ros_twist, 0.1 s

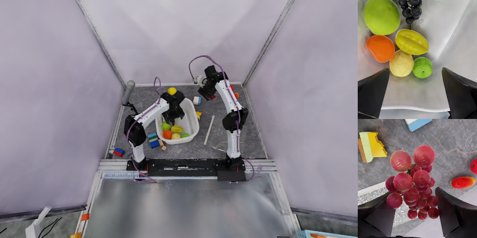R 454 -180 206, 37 13 -92, 78 -59 23, 62. L 280 66 153, 19 3 -98, 45 -89 6, 84. Camera -165 11 957, 49 3 -87, 1 -100 -3

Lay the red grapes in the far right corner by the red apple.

right_twist: {linear: {x: 0.042, y: -0.053, z: -0.051}, angular: {x: 0.01, y: 0.02, z: -0.24}}
right_gripper: {position: 0.021}
left_twist: {linear: {x: -0.066, y: -0.018, z: -0.021}, angular: {x: -0.02, y: 0.07, z: 0.10}}
left_gripper: {position: 0.084}
